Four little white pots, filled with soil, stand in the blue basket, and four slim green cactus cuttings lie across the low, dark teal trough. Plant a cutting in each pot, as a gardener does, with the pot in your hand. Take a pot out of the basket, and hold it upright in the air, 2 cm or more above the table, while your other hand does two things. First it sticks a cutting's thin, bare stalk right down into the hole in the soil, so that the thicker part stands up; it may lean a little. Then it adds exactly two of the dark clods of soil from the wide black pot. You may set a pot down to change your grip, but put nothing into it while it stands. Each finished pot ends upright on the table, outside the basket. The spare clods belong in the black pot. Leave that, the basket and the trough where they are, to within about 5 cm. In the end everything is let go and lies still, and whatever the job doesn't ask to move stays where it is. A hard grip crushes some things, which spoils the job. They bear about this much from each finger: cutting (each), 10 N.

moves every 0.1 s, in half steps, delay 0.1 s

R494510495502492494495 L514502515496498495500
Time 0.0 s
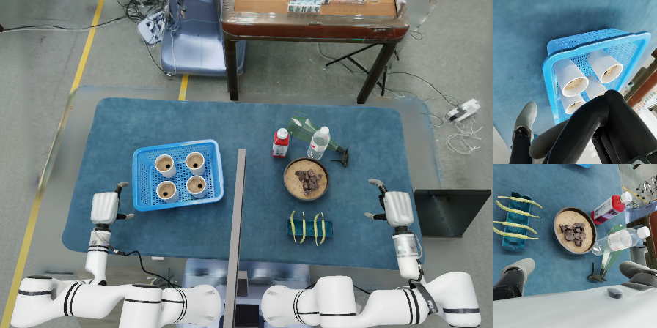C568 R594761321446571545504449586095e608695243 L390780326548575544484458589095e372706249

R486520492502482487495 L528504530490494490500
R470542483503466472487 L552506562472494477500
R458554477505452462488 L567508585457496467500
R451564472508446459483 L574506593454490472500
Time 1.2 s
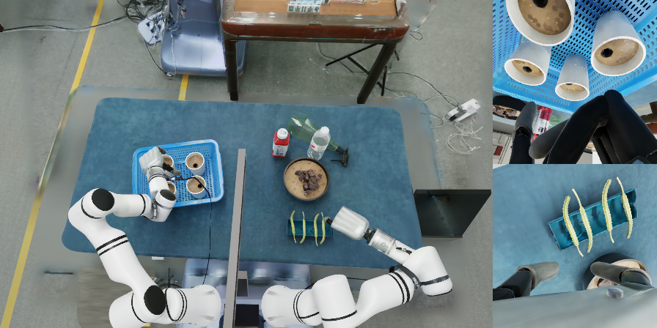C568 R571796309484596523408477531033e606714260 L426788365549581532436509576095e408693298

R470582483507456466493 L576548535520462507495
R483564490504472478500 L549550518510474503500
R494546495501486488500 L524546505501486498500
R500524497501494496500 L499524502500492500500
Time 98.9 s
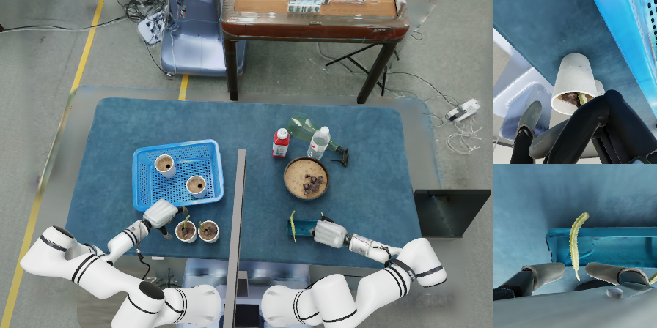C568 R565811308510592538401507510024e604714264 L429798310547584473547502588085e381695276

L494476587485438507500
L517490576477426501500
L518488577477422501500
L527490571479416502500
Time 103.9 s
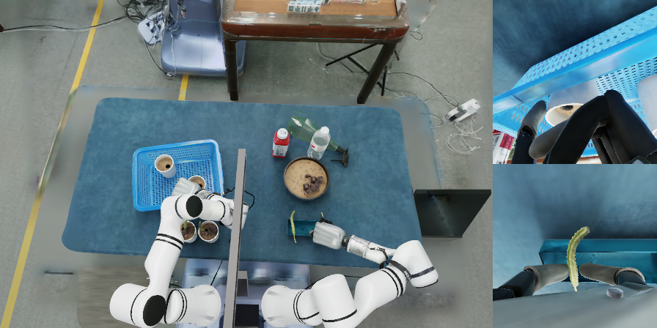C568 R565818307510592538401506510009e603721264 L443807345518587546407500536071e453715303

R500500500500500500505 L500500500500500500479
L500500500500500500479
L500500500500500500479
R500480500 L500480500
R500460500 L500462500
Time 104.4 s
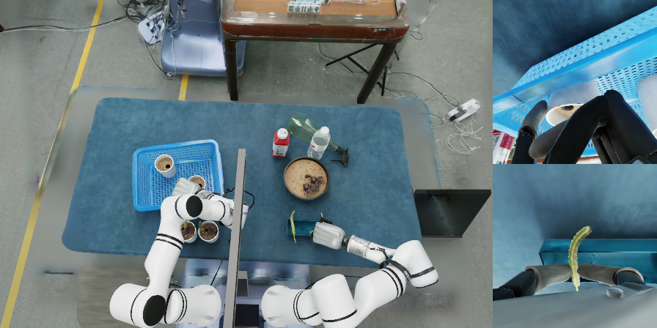C568 R565817307510592538401506510006e603719264 L443807345518587546407501536070e453714303

R487432518490512510500 L500418503
R471416531480524520500 L500386503
R452424549473536530500 L502374511506510509490
R441446554465542534500 L507382515508522516490
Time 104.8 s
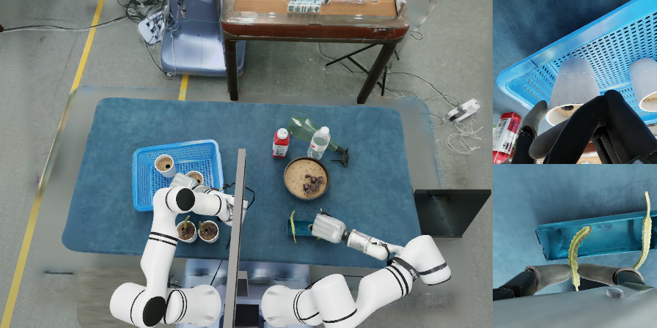C568 R561805310503596527402497522006e604708266 L443791345518587546407499537070e450703305

R435448559464544536500 L519432528511540525490e511476495
R435440559464544536500 L526474546515552533490e525518496
R436436558462542539500 L533496551513558537490
R439436557461538541500 L532488555515558538490
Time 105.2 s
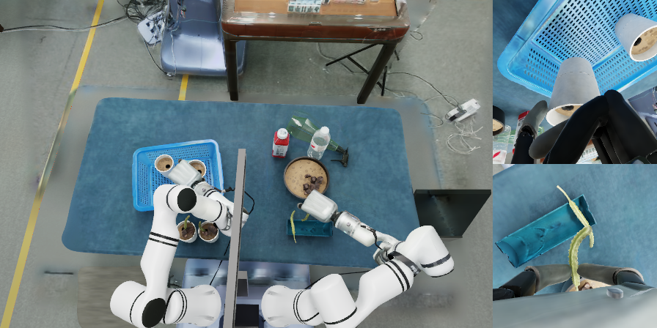C568 R548793321481598501417483554006e602700270 L446780352515587548424480561070e453699304

R446444555462534539500 L534498552516556536490
R451452551466532537500 L533512543513554537490
R466468537477522525500 L525516530509540526490
R477478525484514516500 L516506522507526517490
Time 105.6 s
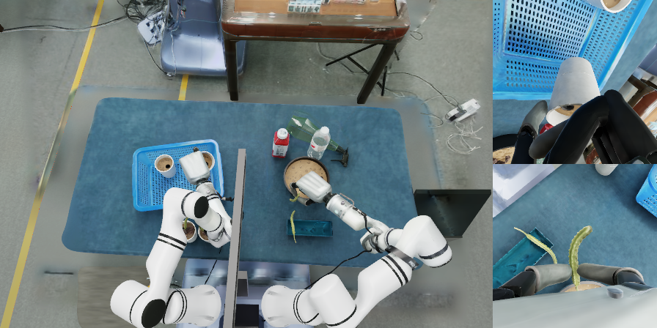C568 R537783331453587484438481576006e599695274 L452781361512586550458459581070e459705302

R491488513493506507500 L507500510504512508490
R497492508 L502498504
R500496503
R500496503
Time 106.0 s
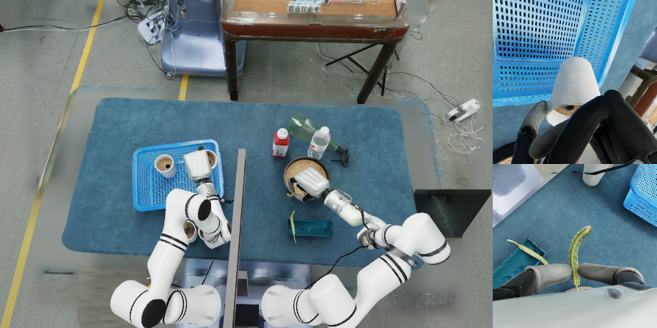C568 R535781333449584482442482580006e598694276 L454781363512585551468455583070e460707302

R500496503
R500498503
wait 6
R493494507498506503500 L514488498497510498490
R485490514493512507500 L527478497492518497490
R467476528482524514500 L569472500480536493490
R455466542475534521500 L603474500471550486490
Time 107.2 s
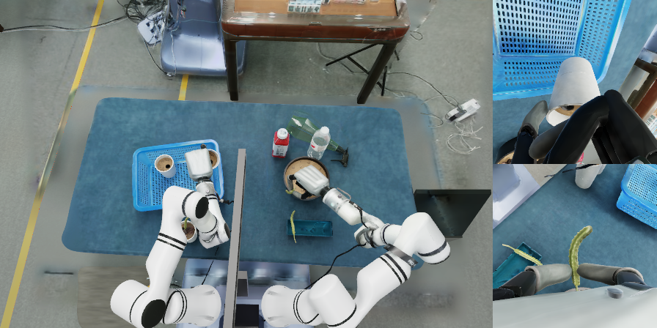C568 R533780335444581482449483584006e597693277 L458779363518587545475460588070e458701302

R439458550470540525500 L625508504462556480490
R435460552467544525500 L626548502458554480490
R429460550471548526500 L612572495457550481490e438498514
R431466549476552527500 L595570492462546485490e441522517
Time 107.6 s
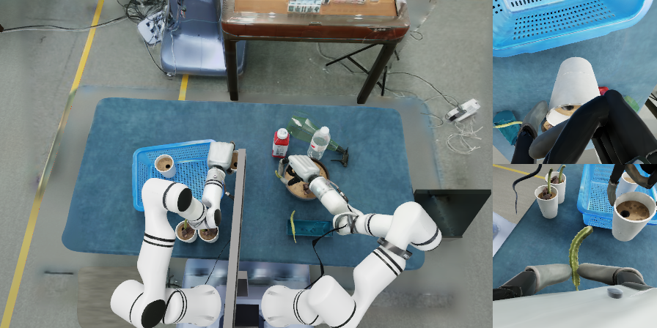C568 R522772346427567487477495597006e590688283 L482783363541591511507485599070e449688303

R431472541483554527500 L565548492474532489490
R433476538490554525500 L543528492483522493490
R433488528492544521500 L522514494491510496490
R432498523492534519500 L508506496
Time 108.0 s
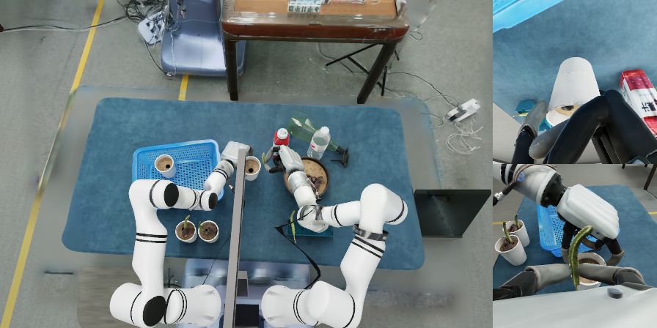C568 R508766355415552510515504599006e574688296 L494791362547587487527500596070e442691305

R446514517492524511500 L504502498
R453522513494516508500 L505502496
R475534504496508505500 L505502496
R490540500 L505502496
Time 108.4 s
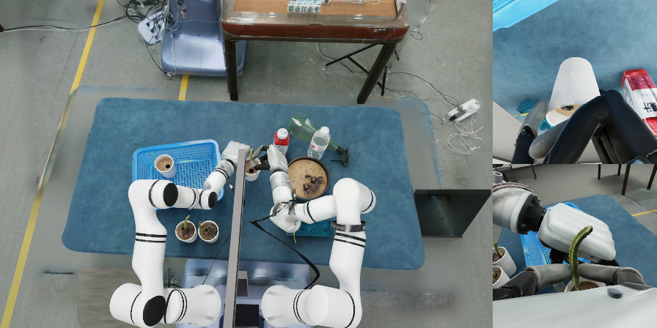C568 R498768359414546522529510595006e561694303 L494791362547587486527501596070e441691305

R503538500
R506534499
R503518500
R504510498
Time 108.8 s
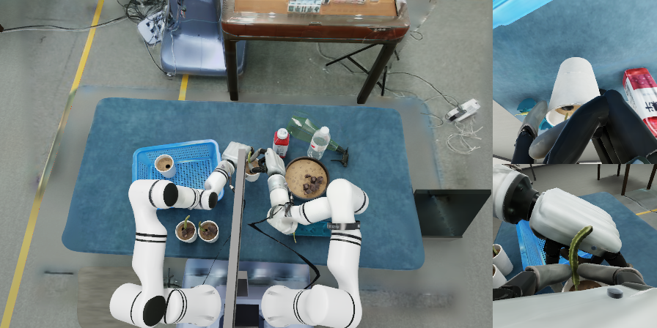C568 R497774359413545522529510595006e559700304 L494791362547587486527501596070e441692305

R501502498
R501504498
R501504498
R501504498
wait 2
R503508500
R504512501
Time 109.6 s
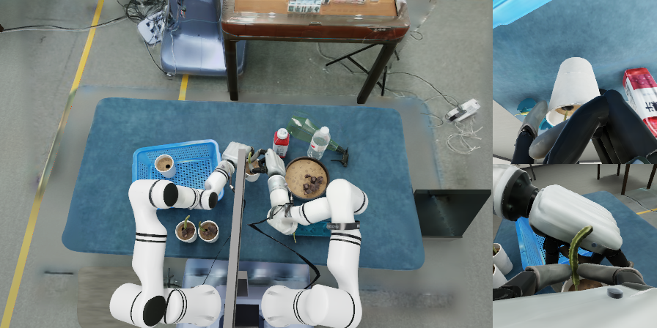C568 R497775359414545522530510595006e559701304 L494791362547587486527501596070e441692305

R504512501
R502510501
R500512500
R498510499
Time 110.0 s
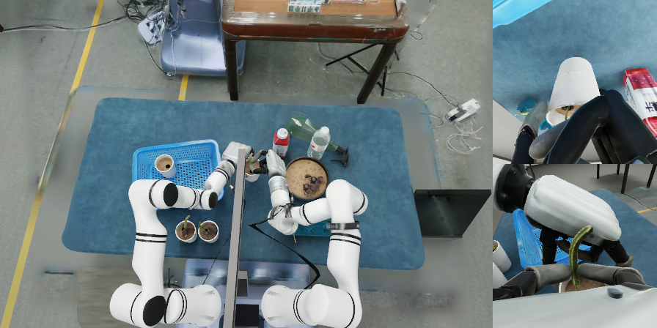C568 R498778359414546522530511595006e559703304 L494791362547587486527501596070e441692305

R500512500
R500514500
R501514498
R500514497
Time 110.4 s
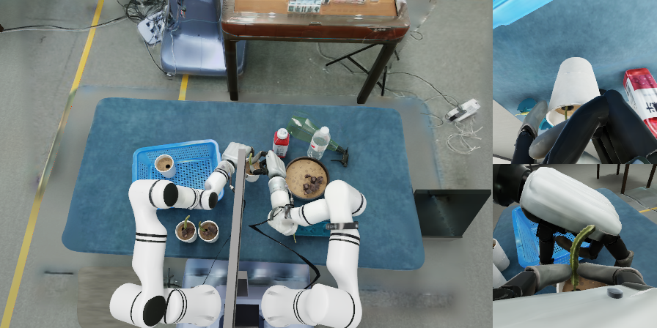C568 R498780359414545522530511595006e559705304 L494791362547587485527501596070e441692305

R499512502
R500510500
R500510500
R499512502
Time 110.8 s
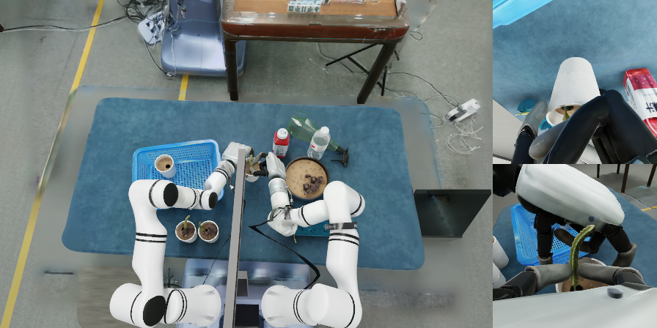C568 R498782359414546522530511595006e559707304 L494791362547587485527501596070e441692305

R498512499
R498506499
hold
hold
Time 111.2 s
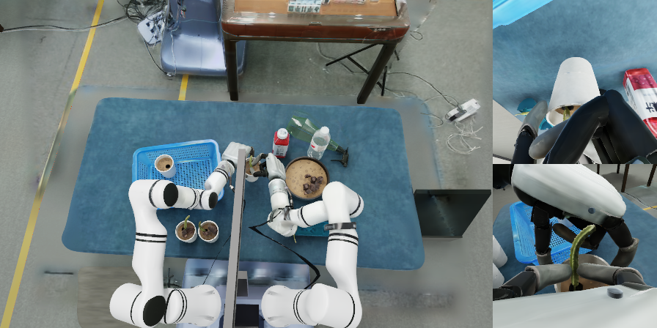C568 R498784359414546522530511595006e558708304 L494791362547587485527501596070e441692305

hold
R498498499500500500516
R498498499500500500516
R500500500500500500508
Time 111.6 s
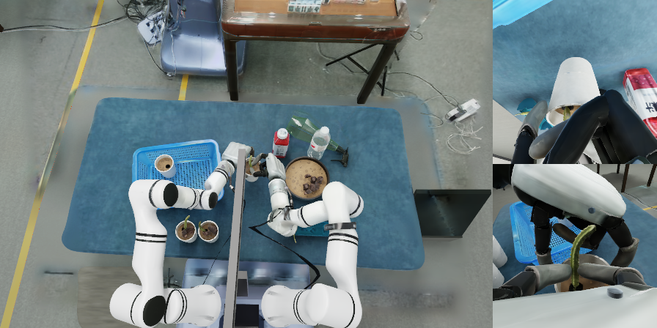C568 R498784359414546522530511595009e558708304 L494791362547587486527501596070e441692305

hold
hold
hold
R515492496
R531486491
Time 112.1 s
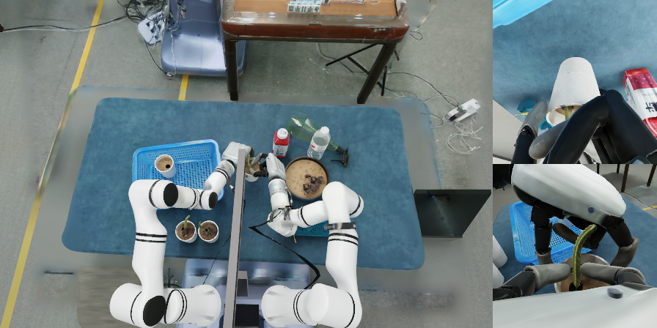C568 R498784359414545522530511595011e559707304 L494791362547587486527501596070e441692305

R575492492498500486506
R605502492495500472506
R620528500494502454511
R615552504492502440510
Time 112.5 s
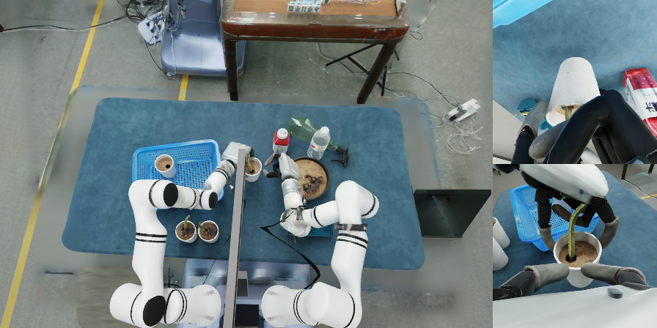C568 R514784357421558520530508595015e565701302 L494791362547587486527501596070e441692305

R612556509490500439513
R614554513489498443510
R615558511488496445513
R613558510486494443510
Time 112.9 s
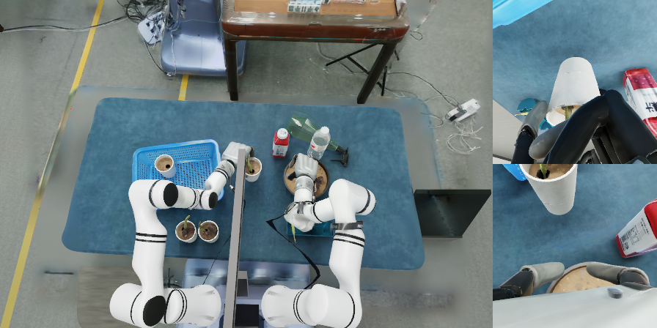C568 R537795359452587514531502595027e561699303 L494791362547587486527501596070e441692305

R593558508488494452508
R576560508491496461506
R546548504493498475505
R529534501496500485500
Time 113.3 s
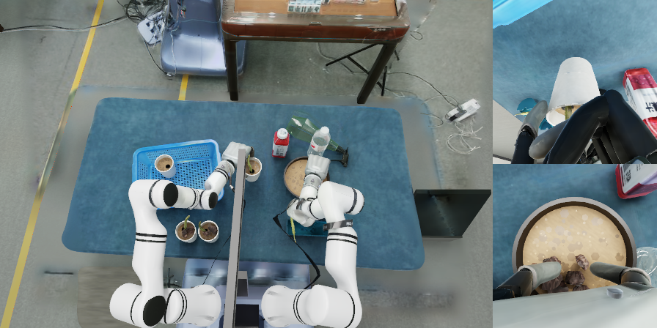C568 R554807360482598505527500596034e556705304 L494791362547587486527501596070e441692305

R513516502499500494500
R506506499
hold
hold
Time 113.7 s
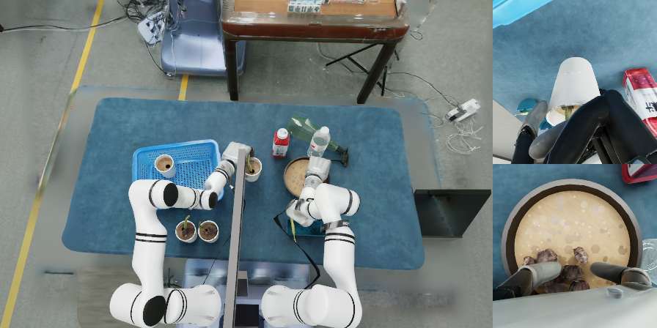C568 R556810360486599504527500596034e555708305 L494791362547587486527501596070e441692305

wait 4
R503506500
R503512500
R501518498
R498512499
R500512497
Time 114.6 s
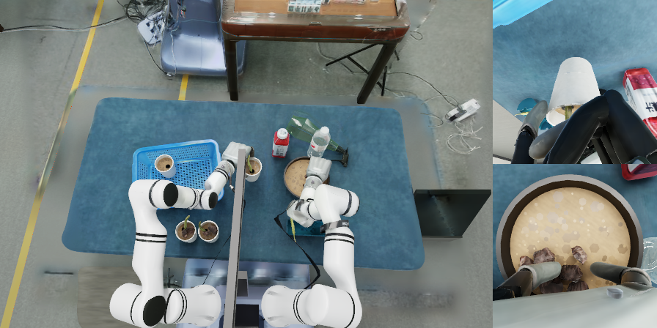C568 R557812360486599504527500596034e555710304 L494791362547587486527501596070e441692305

R500514497
R500518497
R498512499
R500512497
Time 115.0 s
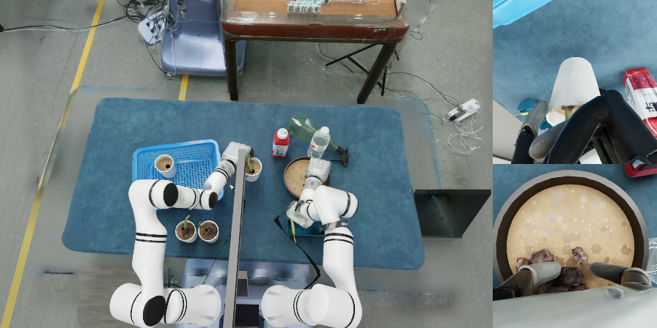C568 R557814360486599504527500596034e555712304 L494791362547587486527501596070e441692305

R500514497
R498516496
R498510499
R498506499
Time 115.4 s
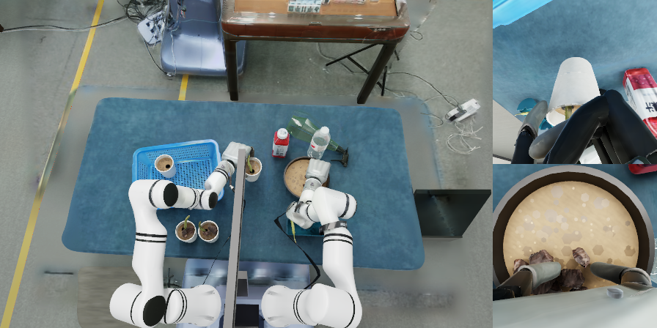C568 R557816360486599504527500596034e555714304 L494791362547587486527501596070e441692305

hold
hold
hold
hold
R498504496500500500484
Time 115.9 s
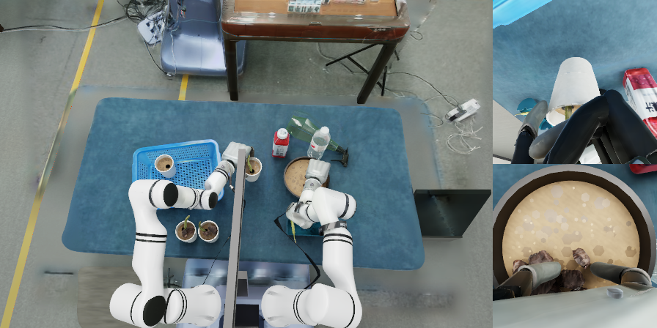C568 R557817360486599504527500596034e555715304 L494791362547587486527501596070e441692305

R498508496500500500484
R500510497500500500480
R500510500500500500488
R500508500498500499487
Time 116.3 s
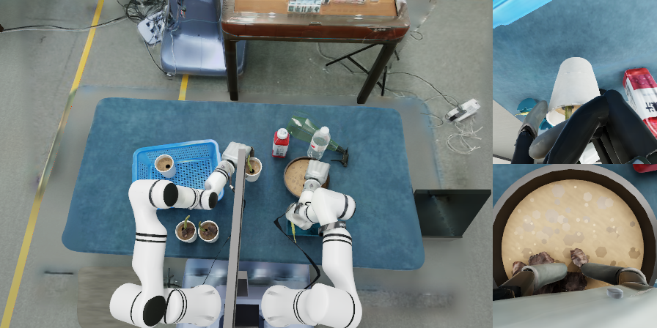C568 R557818360486599504527500596013e554716304 L494791362547587486527501596070e441692305

R498504499498500499493
hold
hold
R500480500
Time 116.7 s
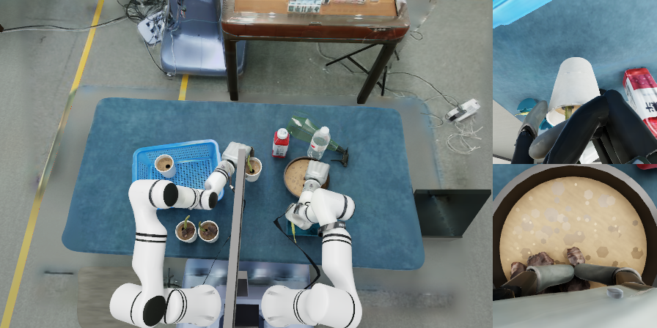C568 R557819359486599504527500596000e554716304 L494791362547587486527501596070e441692305

R500458500
R499422504503508500500
R498400503503514500500
R495416504502512501500
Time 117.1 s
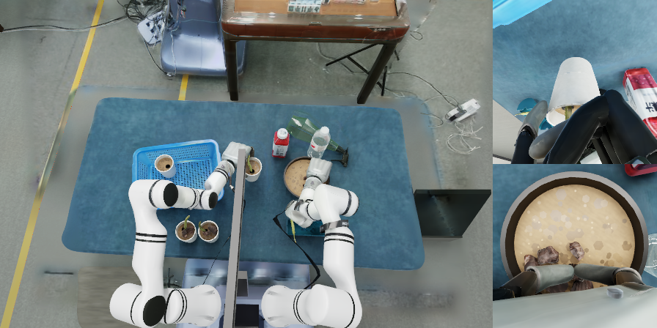C568 R557809359487599504531500595000e555708305 L494791362547587486527501596070e441692305

R497444500500510500500
R500478497
R497492500
hold
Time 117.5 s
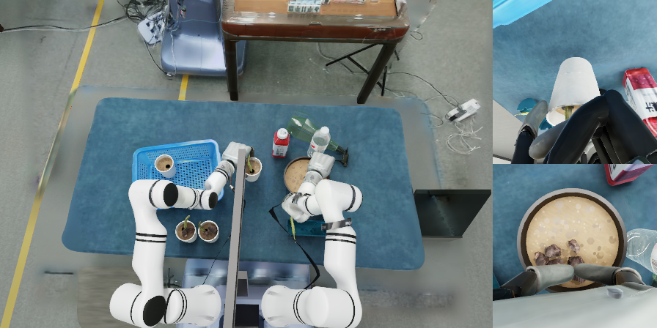C568 R557799360487599505536499593000e554699305 L494791362547587486527501596070e441692305

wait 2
R501504498500482500514
R504510498500466500508
R516520494498446499513
R516526494500432500512
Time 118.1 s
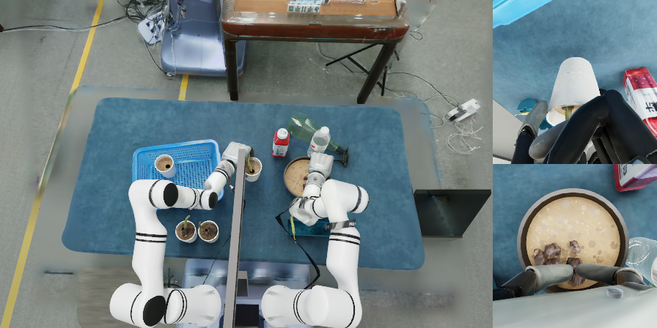C568 R557800360486599504519499598005e560699303 L494791362547587486527501596070e441692305

R520530490498426499520
R520530490498424496515
R522528494499422494521
R524530490499420494516
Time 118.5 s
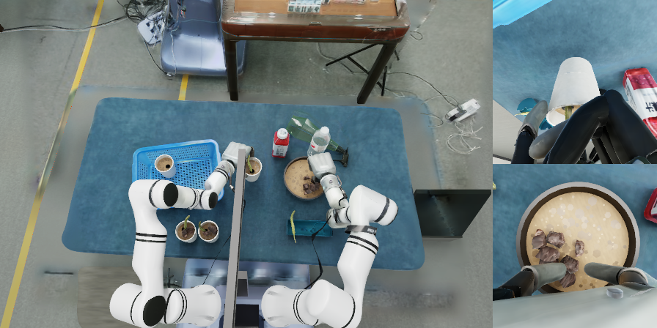C568 R558805360484599497471498596024e576702298 L494791362547587486527501596070e441692305

R525528489499434494514e538546475
R523528485499446492509e518548486
R517520487499472492506
R502506497501490496500
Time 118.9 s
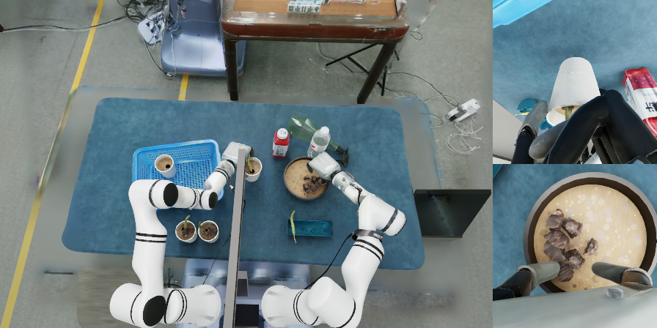C568 R561809358488599491437499578037e582709294 L494791362547587486527501596070e441692305

hold
hold
hold
R500506500
R500512500
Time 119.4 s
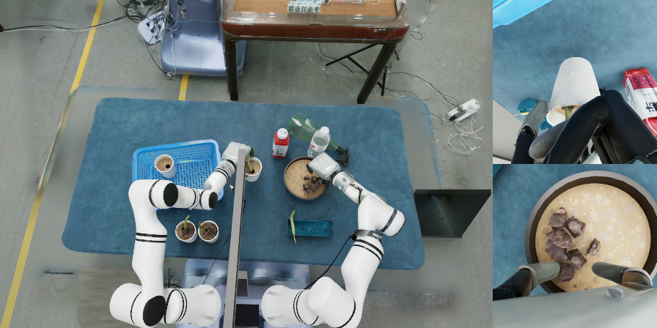C568 R561810358489599491435500576037e582710294 L494791362547587486527501596070e441692305

R501516498
R502516497
R502516497
R501516498
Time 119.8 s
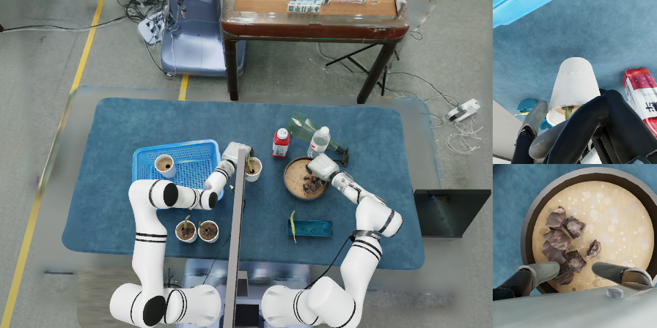C568 R561812358489599491435500576037e581712293 L494791362547587486527501596070e441692305

R501516498
R501516498
R504518498
R504512498
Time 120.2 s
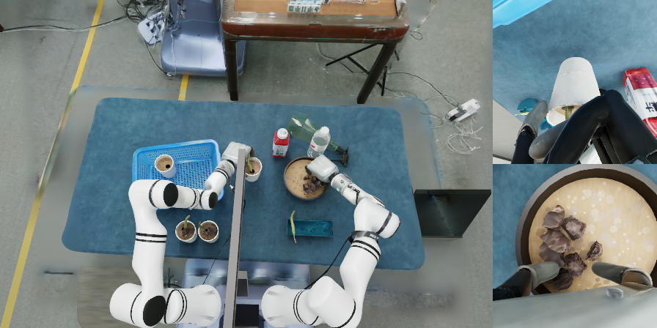C568 R561815358489599491435499576037e581716293 L494791362547587486527501596070e441692305

R502510497
R501514498
R501518498
R501512496
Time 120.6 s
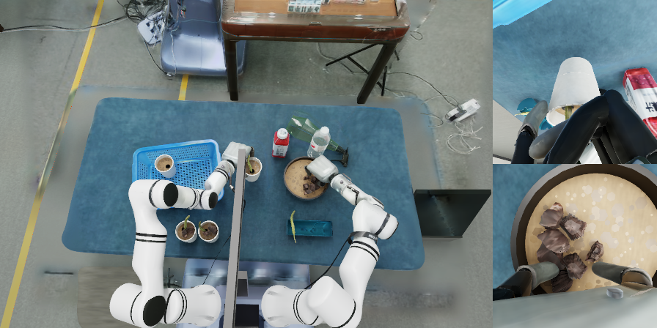C568 R561817359489599492435499576038e581718293 L494791362547587486527501596070e441692305

R504506495
R504502498
R504502498
hold
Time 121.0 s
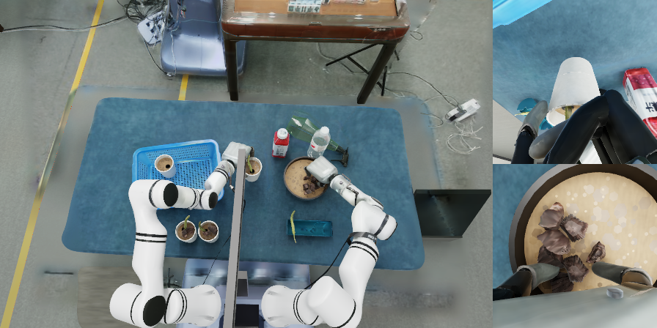C568 R561818358489599491435500576038e581719293 L494791362547587486527501596070e441692305

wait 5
R500502500500502500481
R500504500500502500481
R500506500499500502476
R497506500500500500487
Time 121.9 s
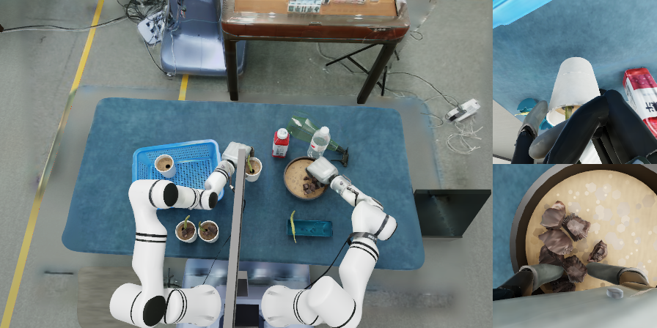C568 R562819358489599491436500577023e581720292 L494791362547587486527501596070e441692305

R500506500501500498484
R498506499500500500484
R498506499499500502484
R500506497
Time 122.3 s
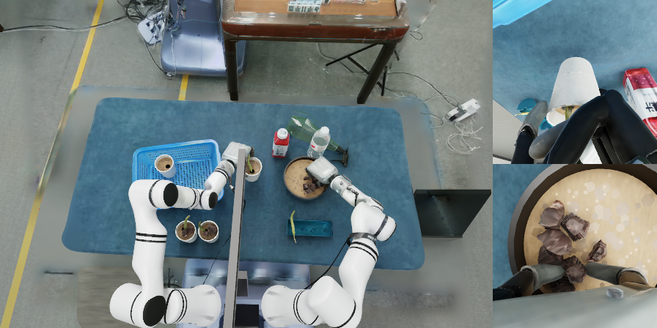C568 R562819359489599492436499577021e581721292 L494791362547587486527501596070e441692305

R498506496
R498506496
R498506496
R498506496
R498506496
R498506496
R498486496
R498466496
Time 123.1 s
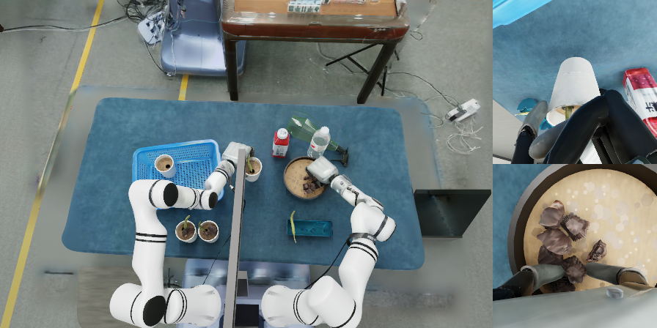C568 R562819358488599491436499577021e581720292 L494791362547587486527501596070e441692305

R499442502501522498490
R498428506503544500490
R489438502498562506490
R490452503498570506490
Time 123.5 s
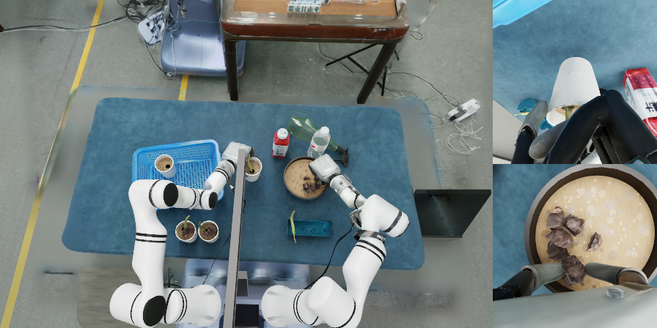C568 R563809358490599495451500587022e582706293 L494791362547587486527501596070e441692305

R490460497497574508490
R494458498499574504490
R497466498500558503490
R494478495499540502490
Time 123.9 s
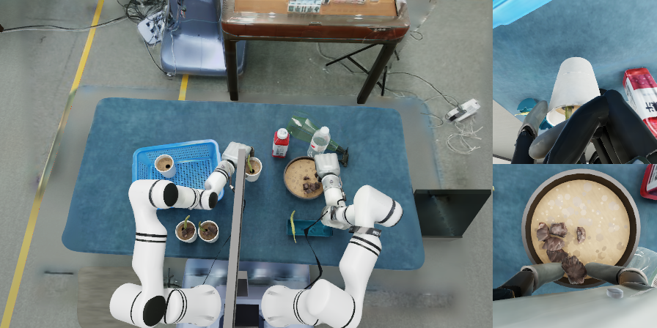C568 R562801358486599500496499600021e576699297 L494791362547587486527501596070e441692305

R497492498500518500490
R494496501
hold
hold
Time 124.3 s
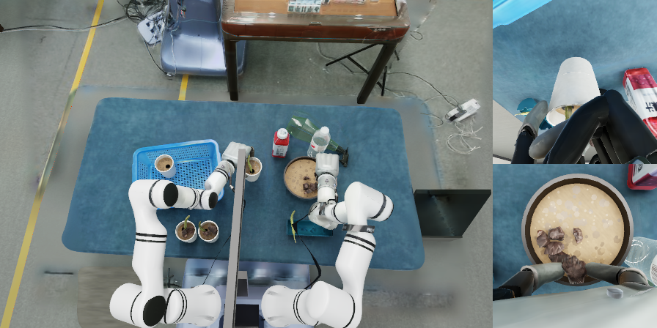C568 R562799358486599502508499600021e571697300 L494791362547587486527501596070e441692305

hold
R488492496501502506490
R477484494502504511490
R454464489504510522490 L517500497
R434450485507514532490 L534500495
